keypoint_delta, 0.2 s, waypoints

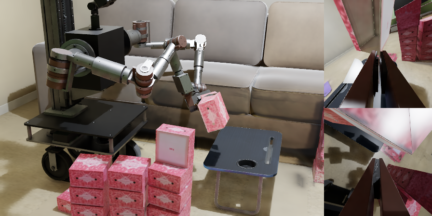R 134 597 1699, 36 92 -16, 19 -24 -95, 0. L 226 685 1852, 21 14 -97, -92 36 -15, 3. Camera 1142, 0 34 94, 100 0 0

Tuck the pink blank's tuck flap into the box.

R521507493500500502500500502 L501500500503498501494501499
